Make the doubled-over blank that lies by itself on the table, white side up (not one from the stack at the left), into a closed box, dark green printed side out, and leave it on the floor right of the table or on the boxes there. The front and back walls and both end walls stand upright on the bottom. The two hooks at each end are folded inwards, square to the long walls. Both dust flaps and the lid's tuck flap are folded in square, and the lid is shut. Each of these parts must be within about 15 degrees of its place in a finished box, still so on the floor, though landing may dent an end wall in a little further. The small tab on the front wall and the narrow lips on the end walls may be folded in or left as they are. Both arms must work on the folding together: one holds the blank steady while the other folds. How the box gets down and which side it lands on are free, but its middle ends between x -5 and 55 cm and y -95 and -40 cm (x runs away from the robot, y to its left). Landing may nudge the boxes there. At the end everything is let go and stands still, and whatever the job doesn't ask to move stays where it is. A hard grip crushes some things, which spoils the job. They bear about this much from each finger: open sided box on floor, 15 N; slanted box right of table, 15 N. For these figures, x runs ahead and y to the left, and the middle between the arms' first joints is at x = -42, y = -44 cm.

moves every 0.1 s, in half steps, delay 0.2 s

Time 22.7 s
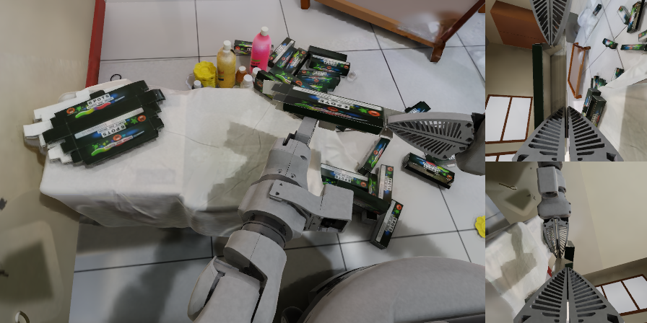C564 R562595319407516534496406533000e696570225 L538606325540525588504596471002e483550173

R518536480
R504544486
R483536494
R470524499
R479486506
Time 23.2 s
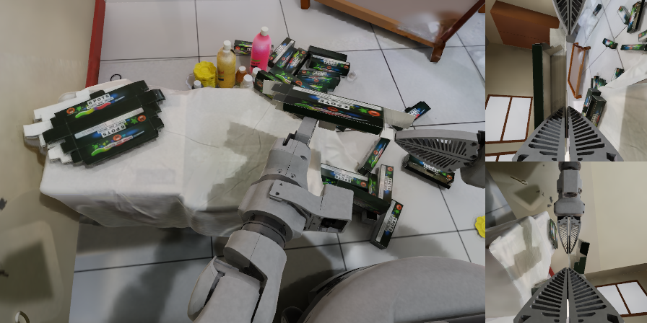C564 R567602316408515535494404527000e699570222 L538606325540525588504596471002e483550173

R493458511
R492456515
R486472515
R482486512
R481490510
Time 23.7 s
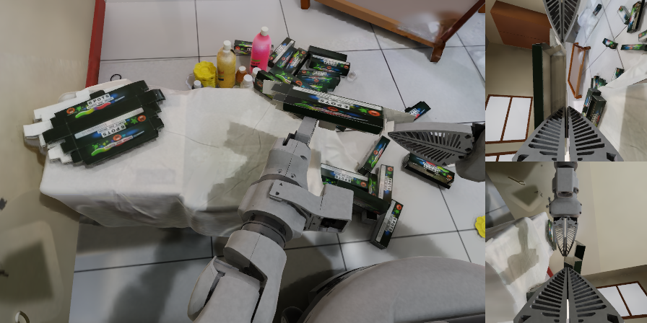C564 R563598318407516534494404527000e696570224 L538606325540525588504596471002e483550173

R485496508
R487502507
R517502494502500496500
R546502483507498495500
R571500482506500497500
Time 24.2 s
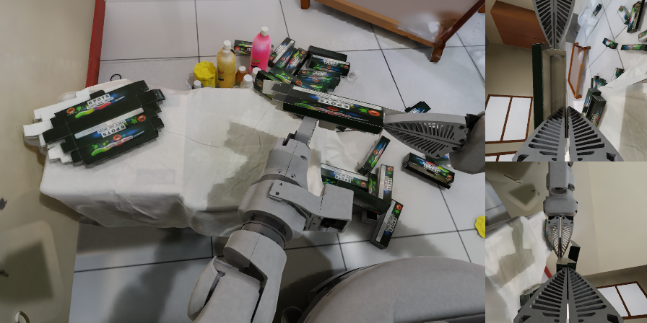C564 R560595319407515535494404526000e695570225 L538606325540525588504596471002e483550173

R577500481
R564508499
R552510522
R523510543
R496508548
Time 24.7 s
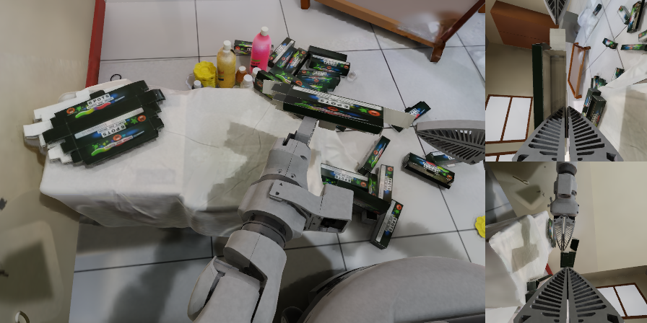C564 R574595318408516535492403524000e703566222 L538606325540525588504596471002e483550173

R466506528
R454504511
R454502481
R460500461e497516477
R458502459e493518477
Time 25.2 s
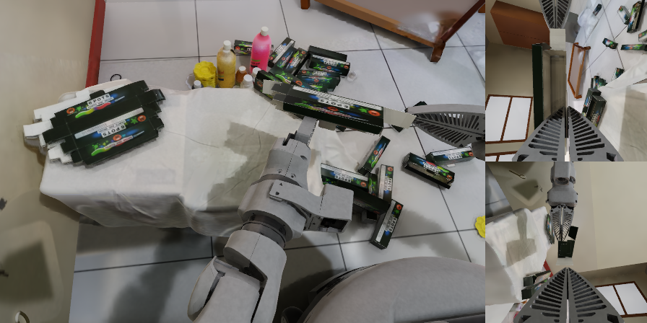C564 R571596325408515535493403524000e697568227 L538606325540525588504596471002e483550173

R457506469
R459506485
R466506494
R476508497
R486508500
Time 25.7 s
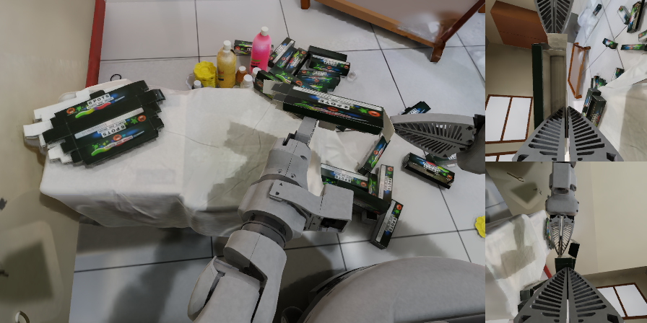C564 R561595319408515535493403524000e695571224 L538606325540525588504596471003e483550173

R494508499
R498508498
R498508498
R498508498
R498508498
R500504498
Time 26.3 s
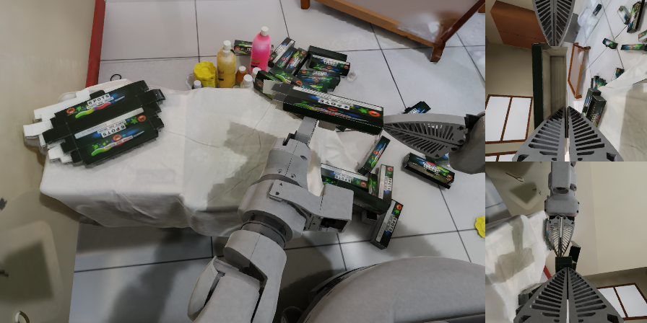C564 R559595319408515535493403524000e693572225 L538606325540525588504596471003e483550173

hold
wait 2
R506500497
R513500493502500498500
R523498489504500498500 L504496498490494479497
R532496488506500497500 L506494499481490457497
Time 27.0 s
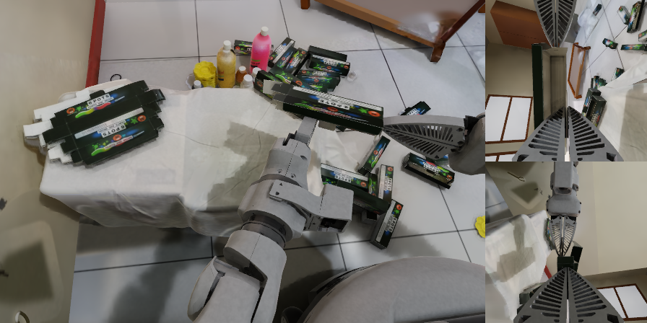C564 R559596319408516535492403523000e694571224 L538606325540525588504596471003e483551173

R534498482508500497500 L510494497470482432497
R533500478508502497500 L512492497462476413497
R525506473506502499500 L515494496459476407498
R520510468506502499500 L515494494457476406498
R510514467506502497500 L515494494457474406498
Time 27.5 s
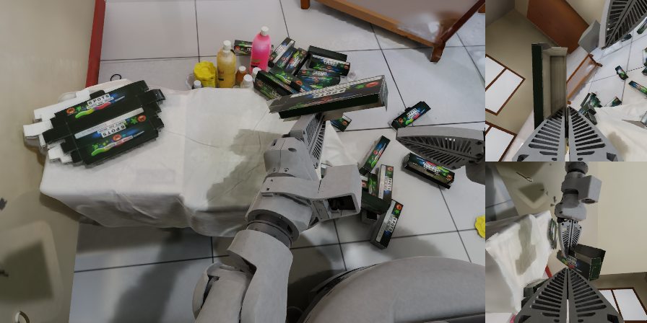C564 R566596314408517536489402517000e700569220 L541601326542524588556569455002e487557170

R502516468508502497500 L519496494457474406498
R493514471508500499500 L519498494455476404498
R489516471506500499500 L519496494457476404498
R489512477 L519490496457474406498
R490508483502500500500 L521490496457474404498
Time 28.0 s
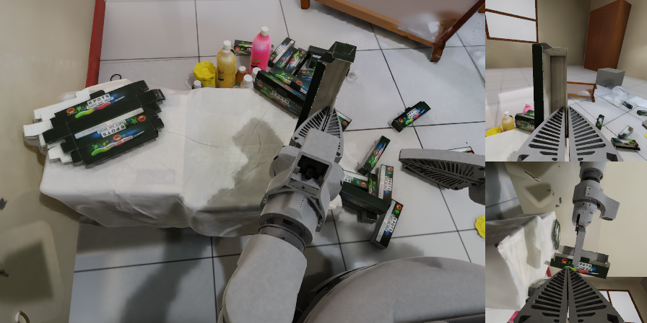C564 R566601306409517538486402511000e704569214 L542596326542522588591482462002e499569164

R493502491 L523490497459476405498
R496498496 L524488499459476405498
R498496498 L524488499459474405498
R498496498 L528486499461476405498
R498496498 L524488501469480424498
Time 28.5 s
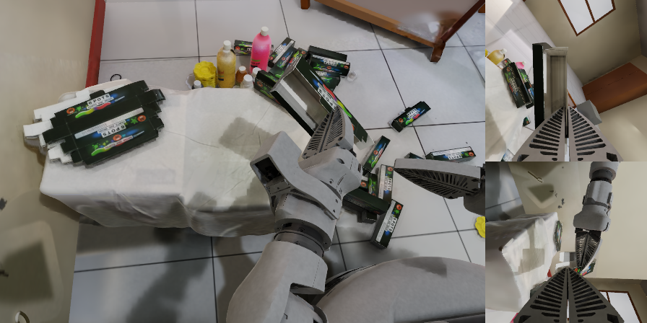C564 R565603303409517538485402509000e703570212 L541595326539522590545411503002e520582164

R498496498 L516492504474484443498
L504494502488490468498
L500496504497496490498
hold
hold
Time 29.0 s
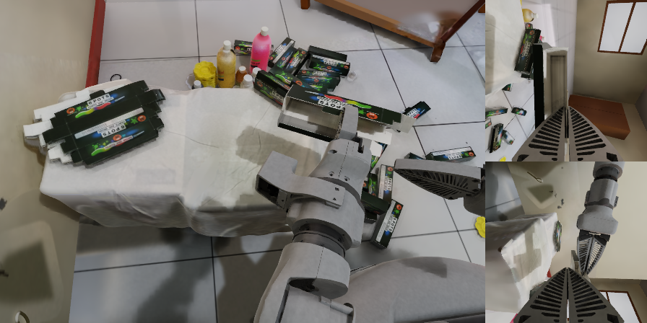C564 R565602303409517538486401509000e703570212 L544595326538522590494404526002e538588168

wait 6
R478502516
R454506529
R461504528
R474498519
R489486511
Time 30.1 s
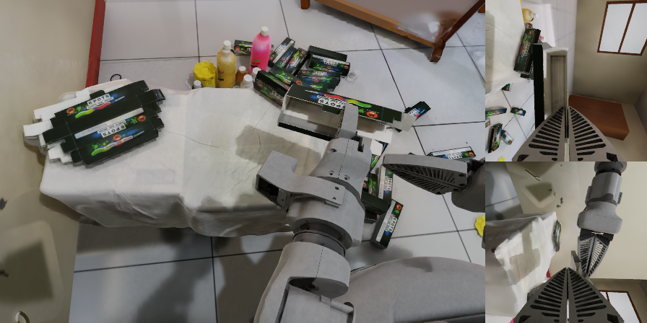C564 R560602306409516538486401509000e699572214 L544595326537522590494404526002e539588168

R497474508
R497470508
R493474511
R491484511
R489484511
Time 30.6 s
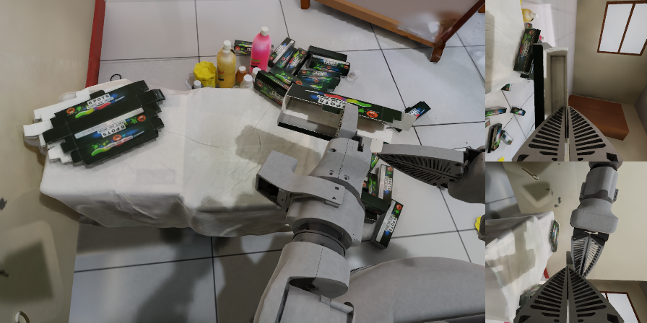C564 R557598308409517537486401509000e697573217 L543595326537522590494404526002e539588169

R491488511
R491492509
R514508500492502503500
R539522491483504506500
R539542494487502505500
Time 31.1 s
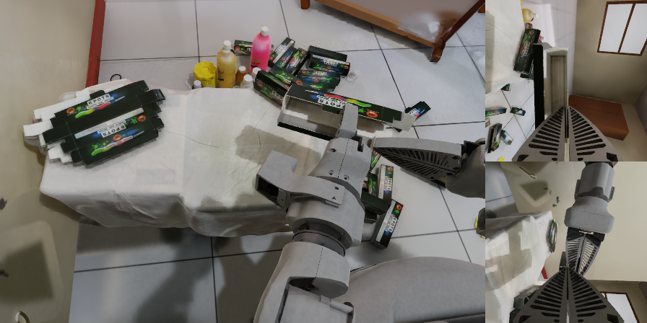C564 R554596309409516538486401509000e696573218 L543595326537522590494404526002e539588169

R524554501
R519540524
R519516541
R514478538
R505452525
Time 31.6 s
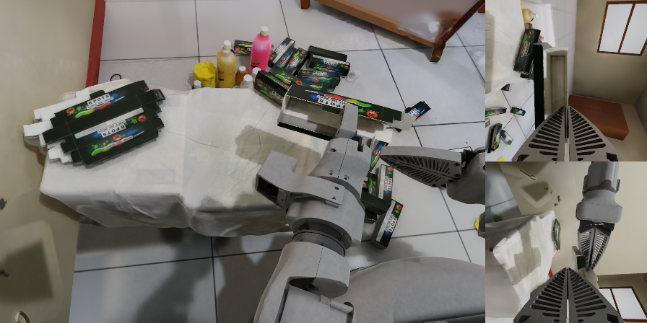C564 R562604311409517538489402516000e697573217 L543595326537522590494404526002e539588169

R494456517
R486470515
R484486514
R482490512
R509488509485504506500
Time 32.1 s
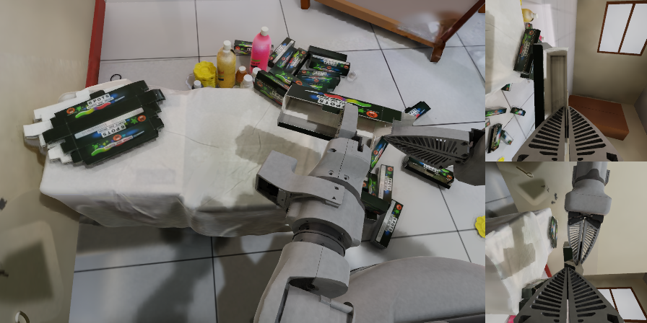C564 R561597316409517537489402516000e697571220 L543595326537522590494404526002e539588169

R532484504471506511500
R540478499479502506500
R535474492494500501500
R518466500e513492493
R501468508
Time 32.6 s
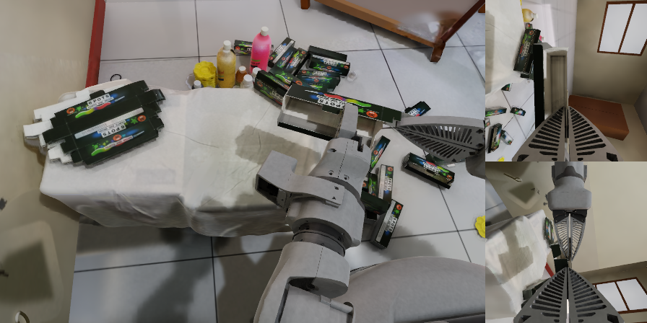C564 R565592317409516538494404527000e699570220 L543595326537522590494404526002e539588169

R484482512
R472490515
R485518506
R499546492
R497548490
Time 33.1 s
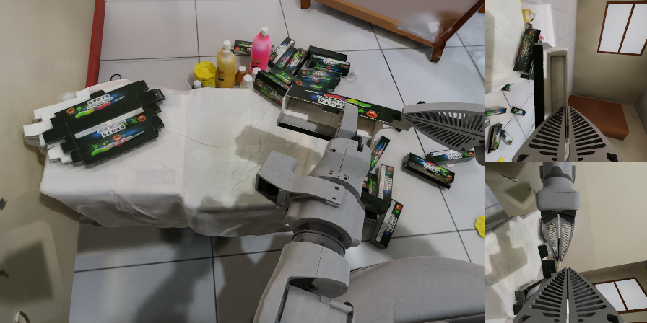C564 R563587319409516538495404527000e698570221 L543595326537522590494404526002e539588169

R487538494
R482520500
R481512504
R485506506
R487504505
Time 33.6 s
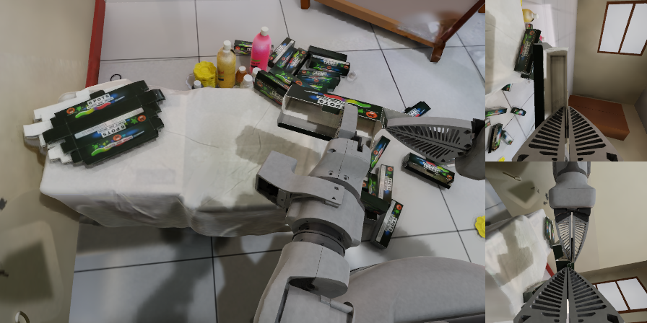C564 R560595318409516538495404528000e695573220 L543595326537522590494404526002e539588169

R517498494492500501500
R548494485485502504500
R569494480490500503500
R575500477
R566504502
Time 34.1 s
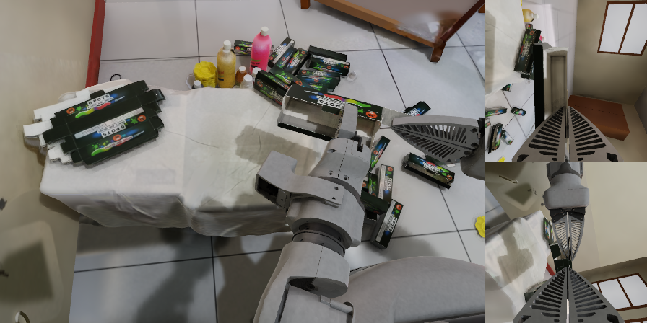C564 R564594317409516538497406533000e697572220 L543595326537522590494404526002e539588169

R554512522e508494501
R525516543e480508516
R497518546
R470510529
R458502515
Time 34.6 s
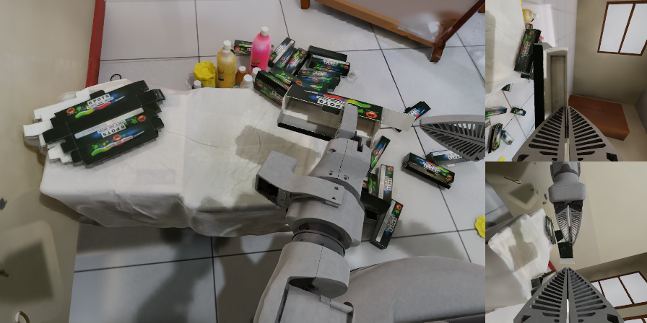C564 R576596321409517537497406534000e701569218 L543595326537522590494404526002e539588169

R457496487
R462492467
R460494467
R460498479
R463500492
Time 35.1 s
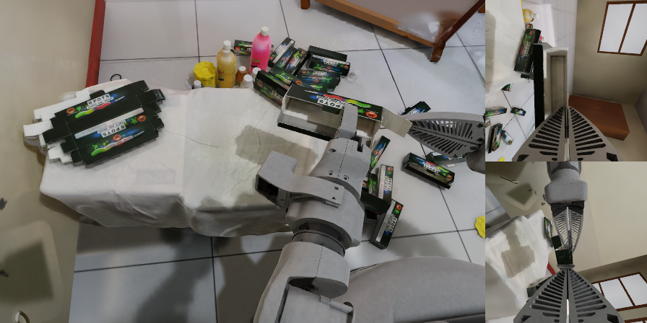C564 R566595320409516537497406534000e696572220 L543595326537522590494404526003e539588169

R466504494
R478504499
R486504502
R494506503
R500506502
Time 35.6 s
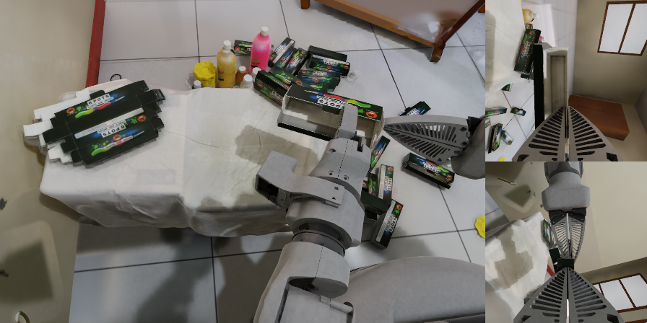C564 R559594318408516537497406534000e692574220 L543595326537522590494404526003e539588169

R502508502
R502508500
R502506500
R500506500
R500504500
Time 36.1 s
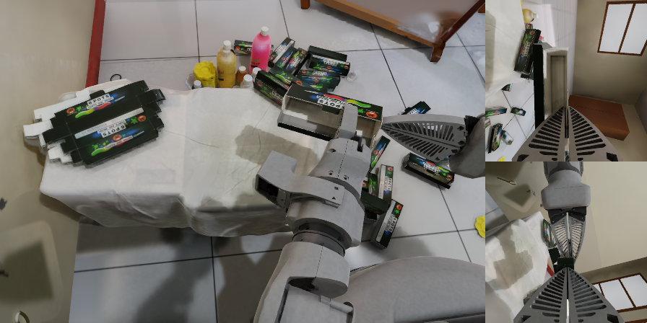C564 R558595319409516537497406534000e692574221 L543595326537522590494404526003e539588169

hold
hold
hold
R512500499500502500515
R524500499500502500515
R525502507500502500540
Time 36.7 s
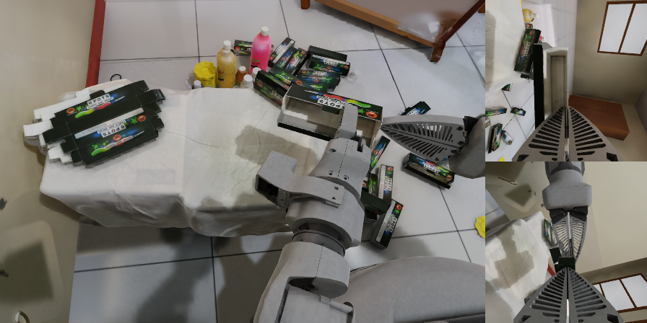C564 R558595319409517537496406534001e692574221 L543595326537522590494404526003e539588169

R520500516500500502539
R503498523500500502525
R489496523500500502508
R472496517
R464500518
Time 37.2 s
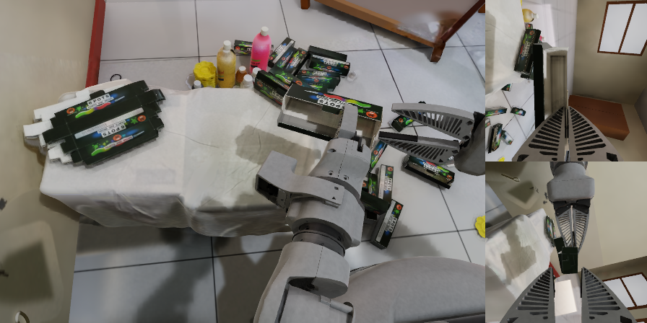C564 R562597322409518538496406534050e692574221 L543595326537522590494404526002e539588169

R466498514500500502495
R475498511500500502495
R487498507500502500495
R496498504502502500495
R498496500502500500495
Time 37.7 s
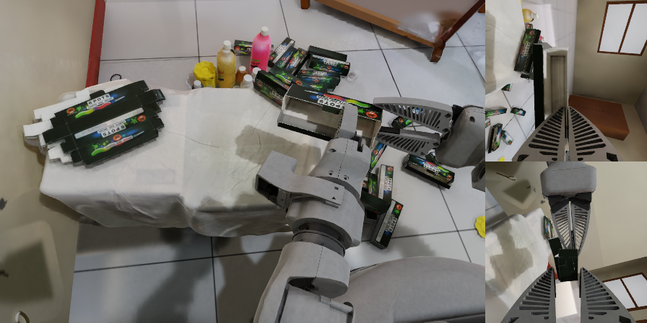C564 R555598325409517537496406534045e686575225 L543595326537522590494404526002e539588169

R500496500500500502495
R500498500500500502495
R500496500500500502495
R500498500500500500495
R500498498500500500495
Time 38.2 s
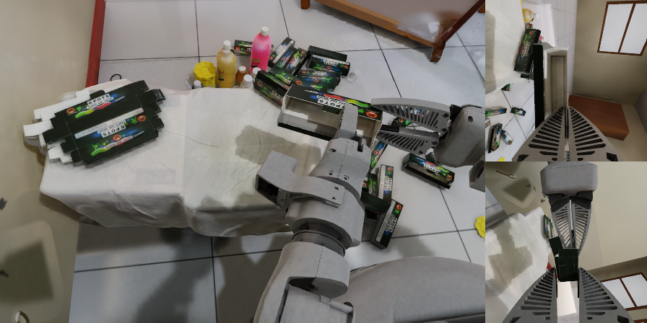C564 R555598325409517538496406534038e686575225 L543595326537522590494404526002e539588169

R500498498500500500495
R500500498500500500495
R500500498500500500507
R498500498500500500490 L500500500500500500514
R498500500 L500500498500500500509
L500500498500500500506
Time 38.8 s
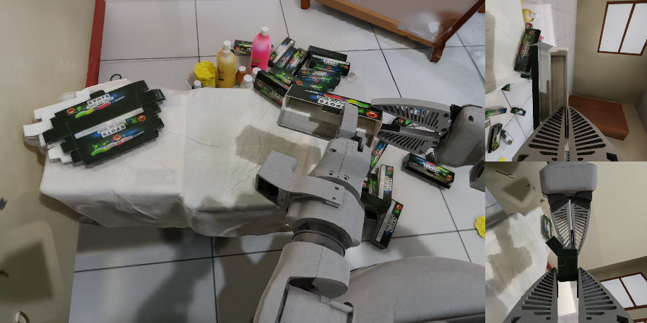C564 R555598325409517538497406534036e686575225 L543595326537522590494404526003e538588168

Le481496490
L493494487e474494481
L483494474
L479486457500502502500
L476476447
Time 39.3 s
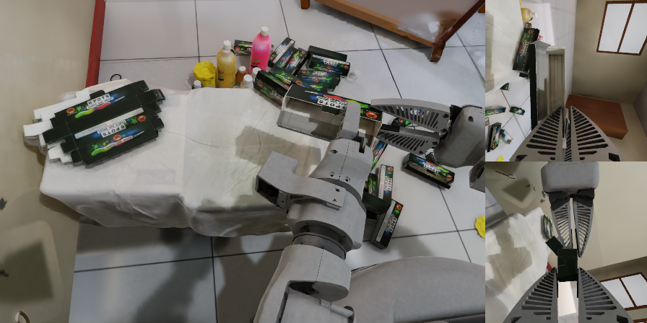C564 R555598325409517538497406534036e686575225 L543593324538521590493404525011e536587166

R502504500490500503490 L487488442498502502489
R500504498481502508490 L499504443498502500489
R500504496470504513490 L508526449e494484445
R500510496462506516490 L513538455e500484450
R500512496466508514490 L516554464
